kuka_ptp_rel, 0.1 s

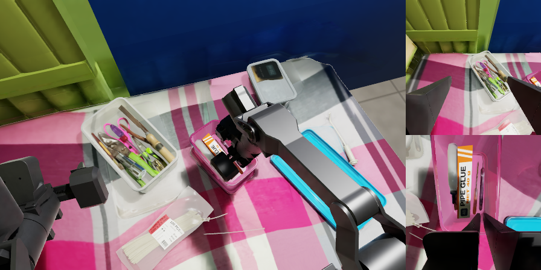R joints 12 103 81 -60 1 -11, 356 -160 106, 15 1 -99, 38 -92 5, 5. L joints -1 70 75 -45 1 0, 352 218 302, 78 -3 -62, -4 -100 1, 86. Camera 149 7 771, 40 -12 -91, -28 -96 0

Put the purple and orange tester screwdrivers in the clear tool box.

R: PTP_REL {A1 0.82, A2 4.35, A3 3.37, A4 -3.30, A5 2.39, A6 1.70}
R: GRIP(4.2)
L: GRIP(86.0)
